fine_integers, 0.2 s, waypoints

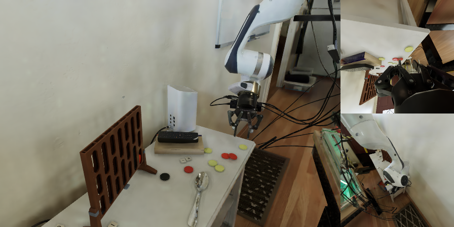R 337 -253 59, 0 71 -71, -100 3 2, 46. Camera 327 560 507, 32 -85 -42, -93 -36 0
33668,-25255,5877,-17318,17956,7371,4557

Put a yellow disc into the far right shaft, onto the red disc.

33988,-25664,4592,-17596,17685,7335,4620
